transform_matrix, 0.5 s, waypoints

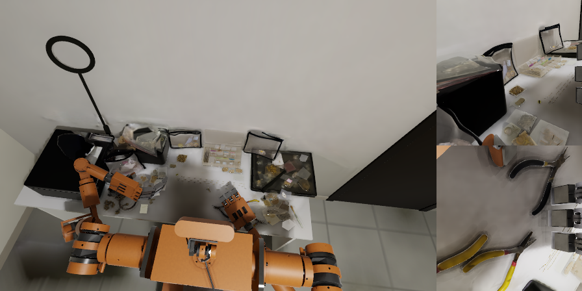R 288 -96 18, -1 -8 -100, -97 24 -1, 78, tips -130 -45 138, -181 -131 129, -157 -161 127, -134 -188 114. L 413 424 151, 94 1 -34, 12 -94 33, 121, tips -132 38 143, -217 178 106, -192 209 104, -161 233 93. Camera -89 -36 1356, 53 4 -85, 10 -99 2
right matrix: -0.244 -0.970 -0.014 0.288 -0.966 0.244 -0.082 -0.096 0.083 -0.006 -0.997 0.018; gripper: 0.078; thumb: -0.130 -0.045 0.138; index: -0.181 -0.131 0.129; middle: -0.157 -0.161 0.127; ring: -0.134 -0.188 0.114
left matrix: 0.315 0.124 0.941 0.413 0.353 -0.935 0.005 0.424 0.881 0.331 -0.339 0.151; gripper: 0.121; thumb: -0.132 0.038 0.143; index: -0.217 0.178 0.106; middle: -0.192 0.209 0.104; ring: -0.161 0.233 0.093

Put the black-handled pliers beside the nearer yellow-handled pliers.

right matrix: -0.253 -0.967 -0.019 0.272 -0.964 0.254 -0.077 -0.097 0.080 -0.001 -0.997 0.018; gripper: 0.077; index: -0.180 -0.131 0.129; middle: -0.157 -0.160 0.127; ring: -0.133 -0.187 0.114
left matrix: 0.315 0.124 0.941 0.414 0.353 -0.935 0.005 0.422 0.881 0.331 -0.339 0.152; middle: -0.192 0.209 0.105
